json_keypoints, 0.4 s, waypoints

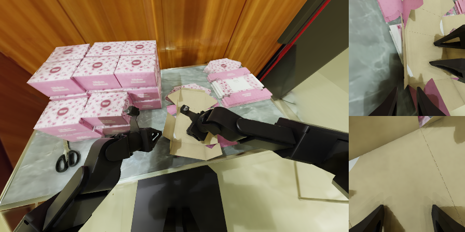R 409 -53 19, 22 33 -92, 84 -55 1, 51. L 362 90 84, 50 -56 -66, -21 -82 54, 21. Base. Camera 220 25 457, 50 0 -86, 0 -100 0
{"right": {"points": [382.0, -92.3, 129.4, 379.0, -33.5, 19.0, 438.6, -72.5, 19.6]}, "left": {"points": [302.5, 157.8, 163.1, 357.8, 73.5, 94.9, 366.4, 106.7, 73.0]}, "base": [0.0, 0.0, 0.000]}

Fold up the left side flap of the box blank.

{"right": {"points": [382.7, -92.6, 126.3, 377.6, -34.9, 15.1, 438.1, -74.7, 15.3]}, "left": {"points": [303.9, 147.2, 148.0, 360.9, 60.8, 83.8, 366.3, 92.7, 58.7]}}
